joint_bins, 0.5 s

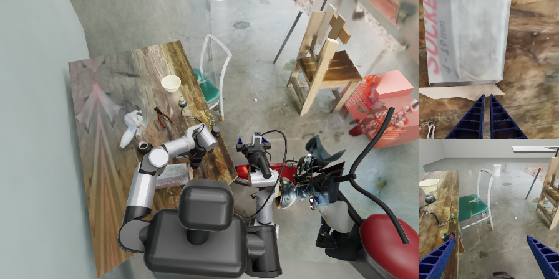R joints -24 -14 -8 -130 -17 70 -87, 534 -221 191, 96 14 -25, 15 -99 0, 103. L joints -102 25 -90 -54 98 93 -67, 428 87 32, -9 33 -94, 97 24 -1, 10. Camera -119 -34 1185, 53 2 -85, 6 -100 2

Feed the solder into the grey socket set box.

128 128 128 128 128 128 128 255 116 131 133 62 120 120 132 143
